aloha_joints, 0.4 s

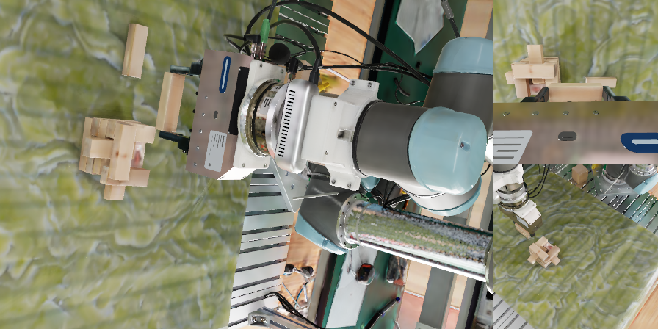R joints -17 -82 93 -103 -90 -16, 552 -53 131, 0 0 -100, -1 -100 0, 74. Camera 1069 -63 640, -80 10 -59, -59 -17 79
[-0.304, -1.439, 1.626, -1.794, -1.565, -0.276, 0.67]

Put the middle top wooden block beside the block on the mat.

[-0.413, -1.346, 1.755, -2.010, -1.562, -0.383, 0.56]
